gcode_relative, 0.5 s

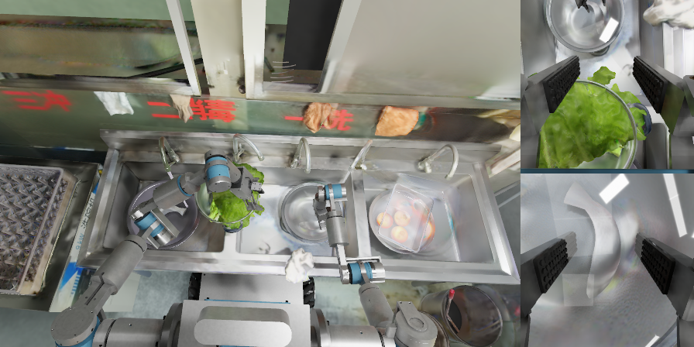R 482 -323 -164, -4 -18 -98, -96 -25 8, 62. L 446 -25 216, 0 -36 -93, -100 7 -2, 58. Camera 70 -18 1277, 42 0 -91, 3 -100 2

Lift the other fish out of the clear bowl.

T1 G91 G1 X-0.2 Y4.8 Z-22.5 A0.2 B-0.4 C-0.4 S53.6
T2 G91 G1 X0.0 Y0.0 Z0.0 A0.0 B0.0 C0.0 S56.1
